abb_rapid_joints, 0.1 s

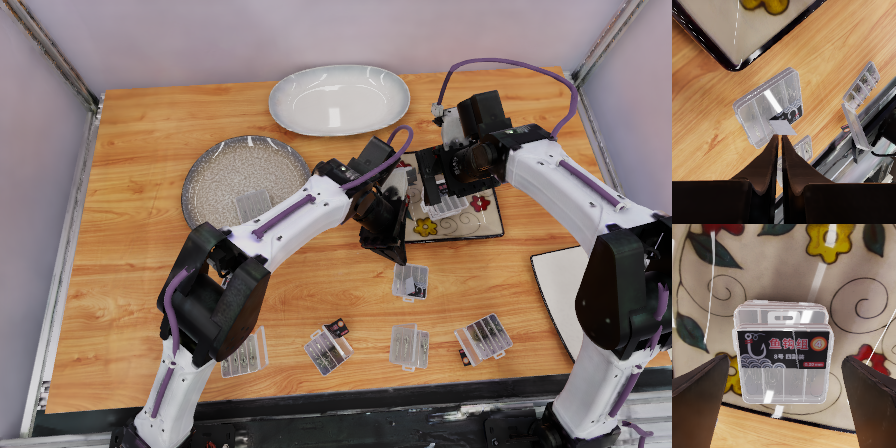R joints 14 118 91 -39 -5 -2, 439 -187 58, 36 16 -92, 31 -95 -5, 87. L joints -40 131 104 -42 33 -26, 308 -87 58, -12 -62 -78, -29 -73 62, 0. Camera 50 43 795, 40 -1 -91, -2 -100 0
T_ROB_R: MoveAbsJ [13.6,118.2,90.9,-39.4,-4.6,-2.2], vmax, fine, tool0;
T_ROB_R: g_MoveTo 86.6;
T_ROB_L: MoveAbsJ [-39.7,131.4,104.5,-41.7,33.2,-26.5], vmax, fine, tool0;
T_ROB_L: g_MoveTo 0.0;

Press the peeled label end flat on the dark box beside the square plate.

T_ROB_R: MoveAbsJ [13.7,118.4,91.1,-38.8,-4.5,-2.1], vmax, fine, tool0;
T_ROB_R: g_MoveTo 87.4;
T_ROB_L: MoveAbsJ [-39.7,131.4,104.5,-41.8,33.2,-26.5], vmax, fine, tool0;
